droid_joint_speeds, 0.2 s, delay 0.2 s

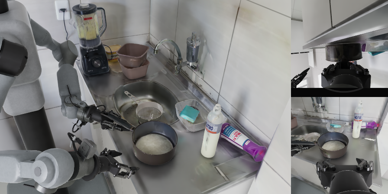R joints 83 -73 -85 116 3 -30 -80, 293 -456 129, 74 30 -60, 38 -93 0, 89. L joints 21 -75 78 -92 146 12 48, 366 -248 79, 67 -73 -9, 74 67 8, 24. Camera 112 -1018 838, 32 74 -59, 92 -40 0

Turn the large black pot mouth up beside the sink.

[0.00, 0.00, 0.00, 0.00, 0.00, 0.00, 0.00, 0.00, 0.05, -0.02, 0.02, 0.10, 0.07, 0.16, 0.04, 1.00]
